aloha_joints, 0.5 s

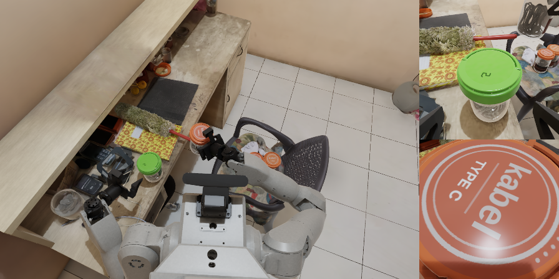R joints -39 -36 50 131 -90 -52 -51, 490 49 177, 62 56 -55, 66 -75 -1, 80. L joints -25 5 53 -147 2 50 77, 310 353 179, 82 -45 -36, -48 -88 0, 89. Camera -124 9 1206, 53 1 -85, 4 -100 1
[-0.428, 0.093, 0.927, -2.564, 0.040, 0.865, 1.348, 0.99, -0.685, -0.632, 0.877, 2.293, -1.568, -0.914, -0.899, 0.89]

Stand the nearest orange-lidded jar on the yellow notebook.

[-0.435, 0.091, 0.926, -2.563, 0.037, 0.860, 1.347, 1.00, -0.887, -0.496, 1.011, 2.184, -1.672, -0.891, -0.957, 0.81]
